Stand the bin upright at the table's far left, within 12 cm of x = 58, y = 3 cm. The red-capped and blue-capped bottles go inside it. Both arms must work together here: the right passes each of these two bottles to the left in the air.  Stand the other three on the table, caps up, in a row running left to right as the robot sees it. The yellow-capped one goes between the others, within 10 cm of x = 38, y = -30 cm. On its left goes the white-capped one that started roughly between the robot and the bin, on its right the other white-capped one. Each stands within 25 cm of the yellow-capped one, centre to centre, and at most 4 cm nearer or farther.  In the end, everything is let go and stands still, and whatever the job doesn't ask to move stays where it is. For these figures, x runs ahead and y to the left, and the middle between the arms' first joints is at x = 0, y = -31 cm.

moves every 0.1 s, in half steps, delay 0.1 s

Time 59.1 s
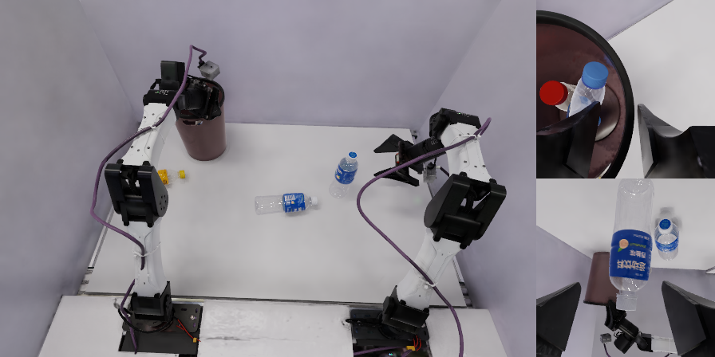C555 R587672387451586518483511402085 L458658434550553568581499442044

L529476512514508497540
L529476512514508497527
L523476513514508497505
L521480509512508497500
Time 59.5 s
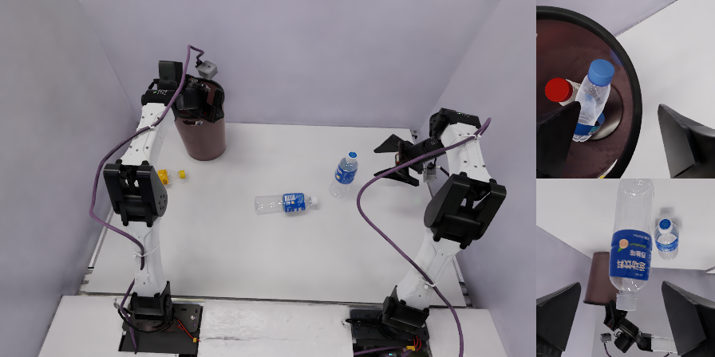C555 R587672387451586518483511402085 L458658435549552570582499443085

L518484505508508498500
L514490501504506500500
L501484492
L493472486
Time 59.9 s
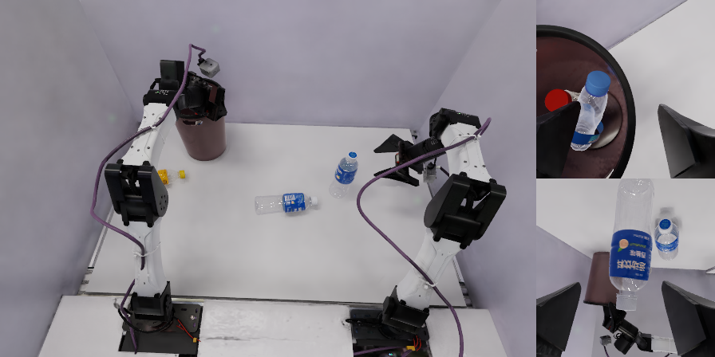C555 R587672387451586518483511402085 L460656436552549570580500440085

L478446475
L466418464502500500500
L471408450500500506500
L480414435497502510500
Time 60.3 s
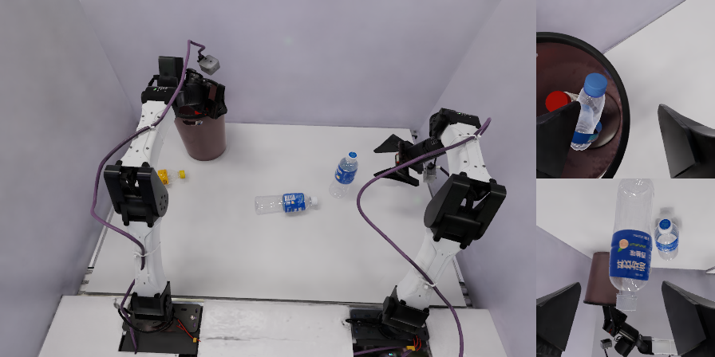C555 R587673387451586518483511402085 L461651434554548569579500439085

L507442415492506525500
L532464400486510537500
L565502382481514553500
L594520370480518565500
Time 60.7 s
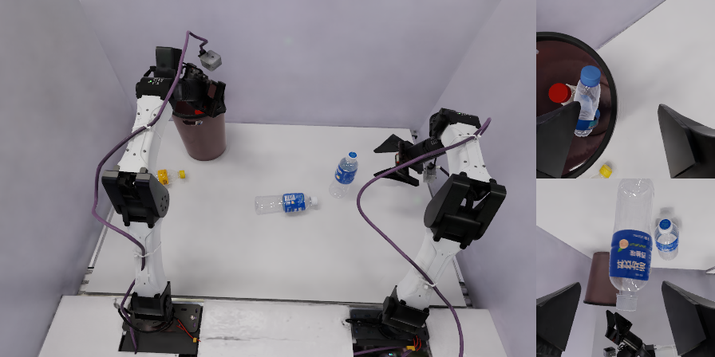C555 R587673387451586518483511402085 L463646427552555565576505435085

L598544368480518571500
L584556372483516575500
L565564382485514575500
L551572387487512575500
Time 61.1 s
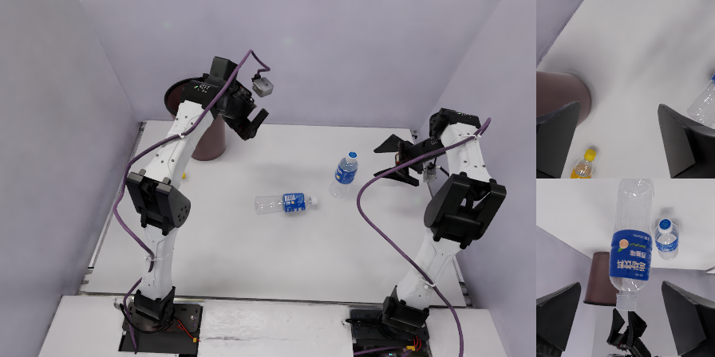C555 R587673387451586518483511402085 L488654409544574551560518422085

L547582393487512573500
L550600395487512573500
L548612399489512573500
L546620399491512575500
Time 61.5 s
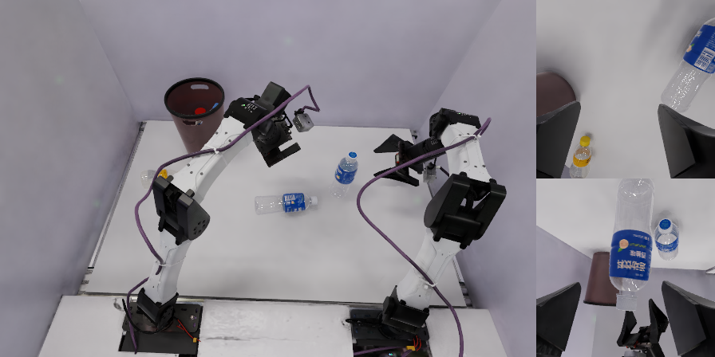C555 R587673387451586518483511402085 L506665392528586544542530415085

L538612403494512570500
L532600408498510566500
L517578423502508556500
L504558438505504548500
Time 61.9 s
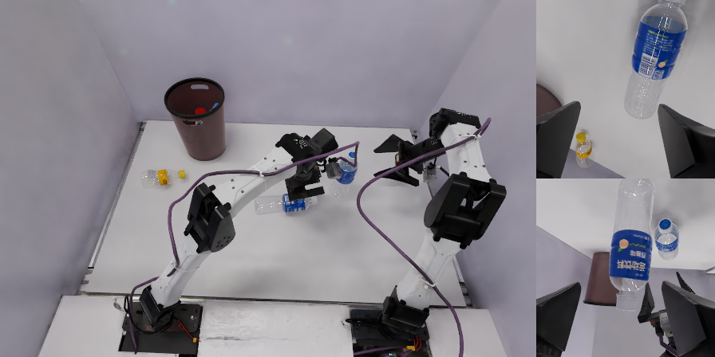C555 R587673387451586518483511402085 L521684375508593537520535409085

L490528463506500538500
L483508479508498530500
L472492496507496522500
L464486500507494520500
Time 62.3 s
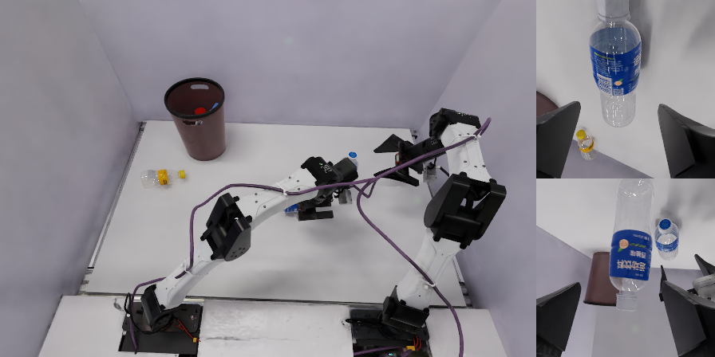C555 R587673387451586518483511402085 L526693367498593537510537408085

L460482504507494516500
L462482504505494516500
L462482502505494516500
L464482502505494516500
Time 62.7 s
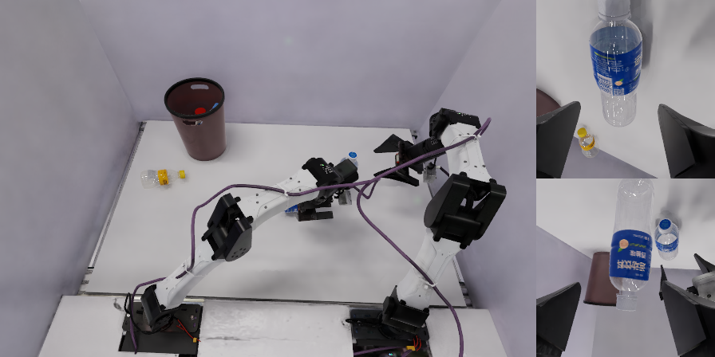C555 R587673387451586518483511402085 L526693367496592538510538408085

L468484502505494514500
L476486502503496510500
L486488501
L492492502
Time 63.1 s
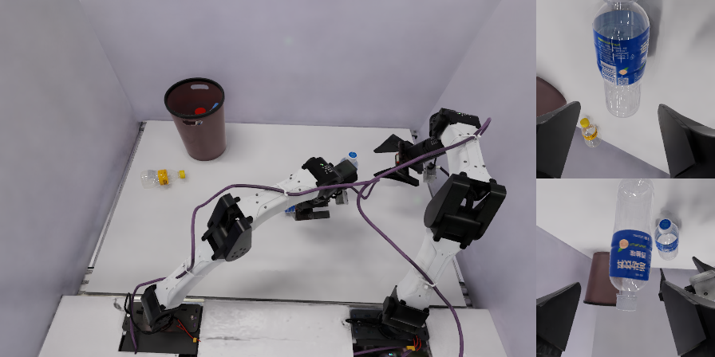C555 R587673387451586518483511402085 L522691368491591540510541409085

hold
hold
L504504500
L504504500
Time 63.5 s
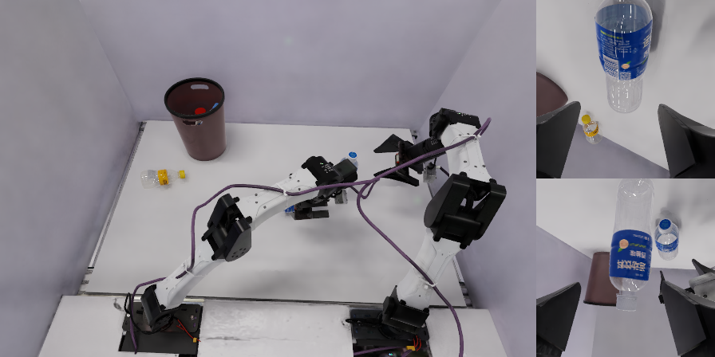C555 R587673387451586518483511402085 L522690368490591540510541409085

L504504500
L504504500
L502504500
L502504500
L502504500
L502504498
L500504498
L500504498
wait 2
L500504498
L502518504
L505532510
L505558522
L506580532
L502582536
L501572542
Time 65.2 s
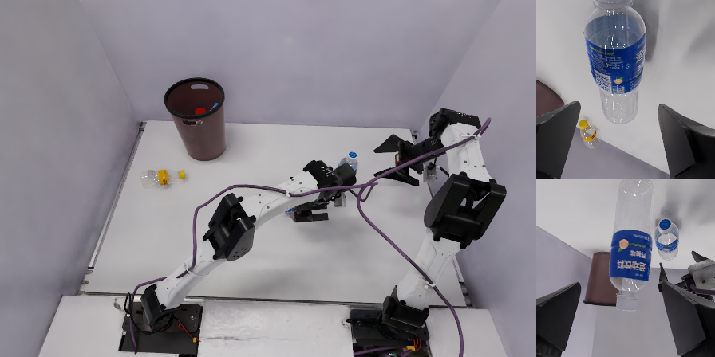C555 R587673387451586518483511402085 L522698369488591539509540409085

L502552538
L506538532504502494500
L505530524504502496500
L503526520
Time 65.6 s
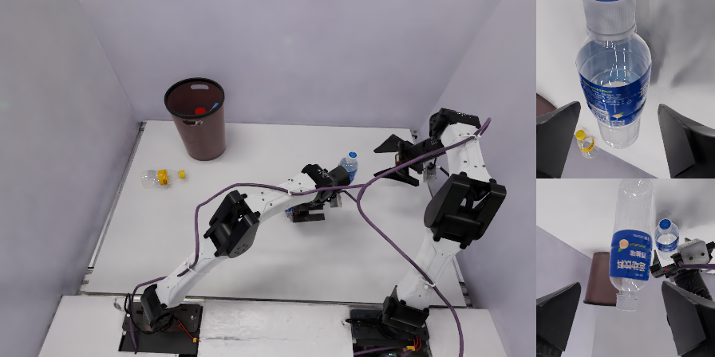C555 R587673387451586518483511402085 L522706373488591539510540409085

L501520516
L499514514
L497512510
L497510510
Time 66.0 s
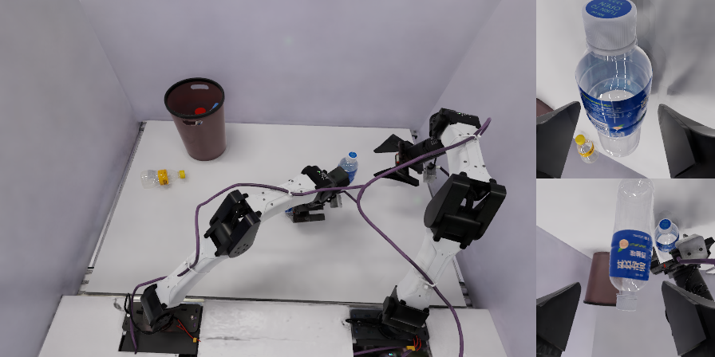C555 R587673387451586518483511402085 L523707374490591540510541409085

L497510508
L497510508
L495508508
L496506506
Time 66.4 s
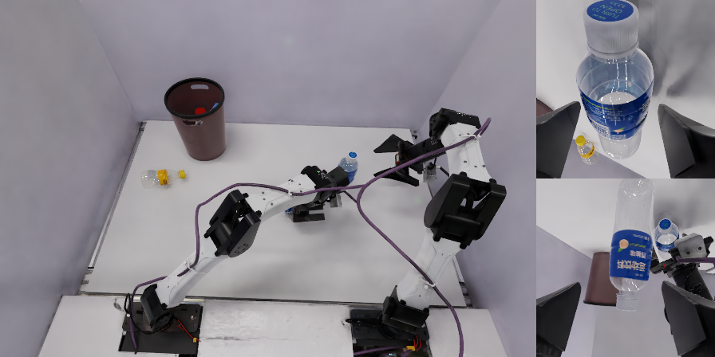C555 R587673387451586518483511402085 L522708374490591540510541409085

L498502502
hold
hold
hold
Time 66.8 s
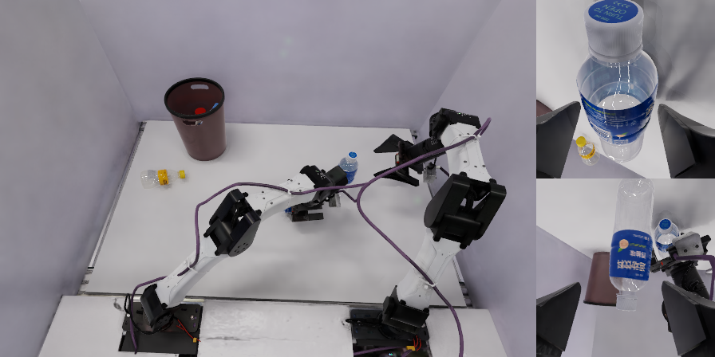C555 R587673387451586518483511402085 L522709375490591540510541409085

hold
L502498498500500500460
L502498498500500500460
L502498498500500500462
L500498498500500500484
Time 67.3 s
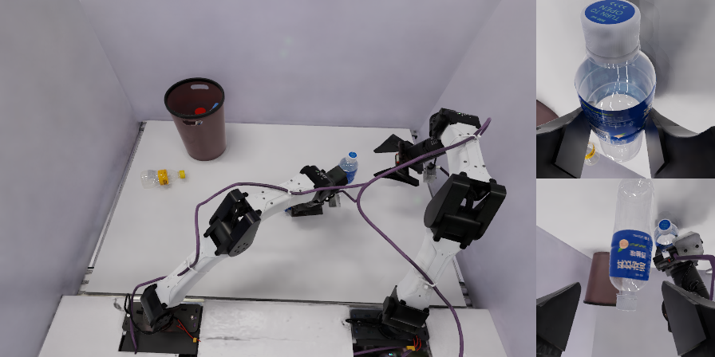C555 R587673387451586518483511402085 L522709375490591540510541409054

L500498498500500500484
L500498498500500500484
L500482498
L500466500
L496436500500500498490
L496410502502498494490
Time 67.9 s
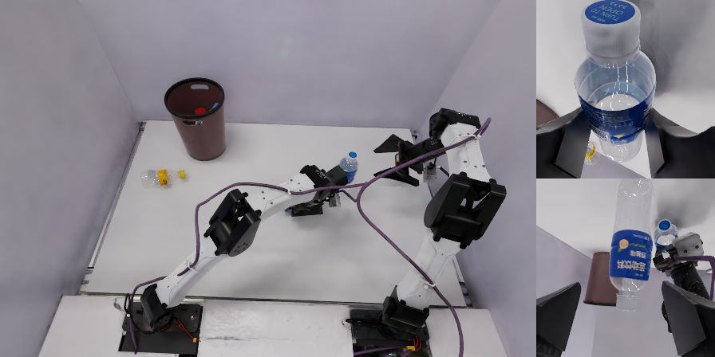C555 R587673387451586518483511402085 L522707375490591540510541409054

L480400507505492484490
L463398510508488475490
L437394524515480457490
L433378542526472438490
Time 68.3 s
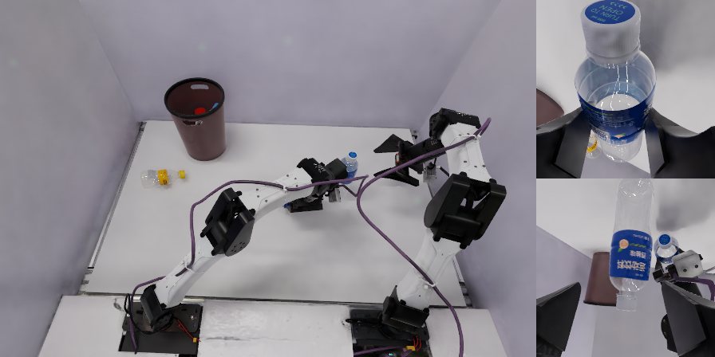C555 R587673387451586518483511402085 L518700374491592539512540409054

L436374560541466417490
L444382572548466407490
L444400572552466403490
L449408575556468400490
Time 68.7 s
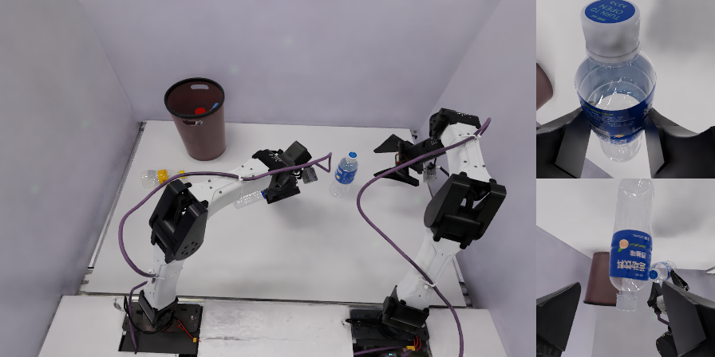C555 R587673387451586518483511402085 L501689378508587549538543418053

L447410577560470398490
L445406578564472396490
L444400574568474396490
L444396572570474397490
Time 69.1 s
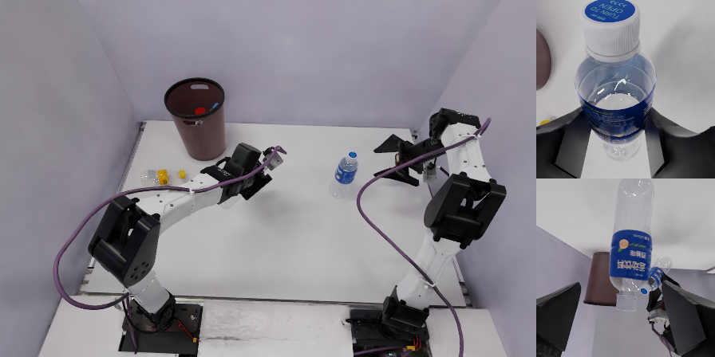C555 R587673387451586518483511402085 L484687383526569567568537436053

L448396565570478403490
L448396561570480407490
L455402553567484416490
L459406545565488424490
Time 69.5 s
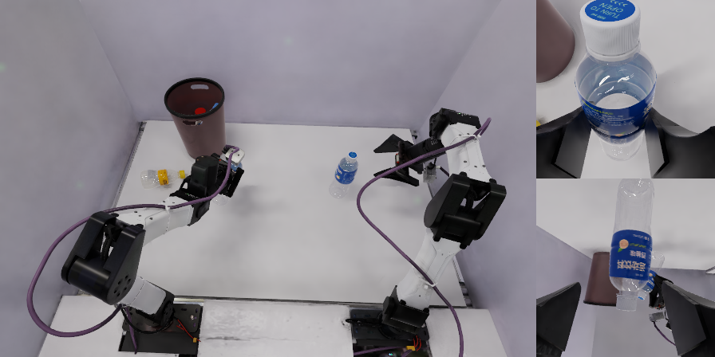C555 R587673387451586518483511402085 L470687389533542585588519456053

L478428533554494440490
L490454527545498455490
L505472520536502470490
L509484513529504480490
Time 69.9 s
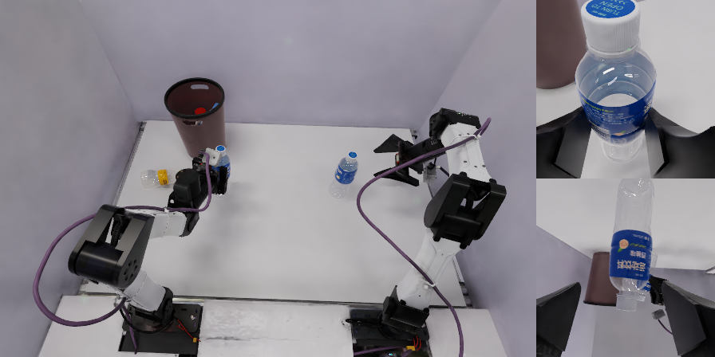C555 R587673387451586518483511402085 L464686393534519592594504465053

L508494507521504487490
L504502504513502491490
L502506500510502493490
L500510498506502494490
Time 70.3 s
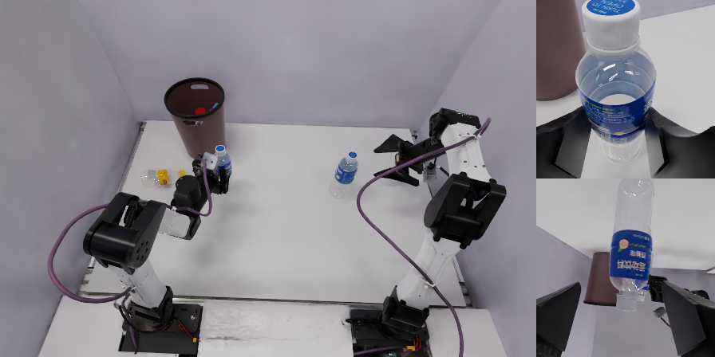C555 R587673387451586518483511402085 L465686395535508593594502465053

L500510496
L500510496
L500510494
L500510494
